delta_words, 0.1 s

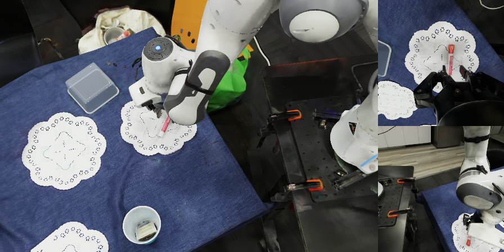R -70 1037 515, 0 100 0, 94 0 -34, 45. Camera 1090, 0 91 42, 100 0 0

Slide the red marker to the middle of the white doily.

R down 22 away 1 cw 1 close 1
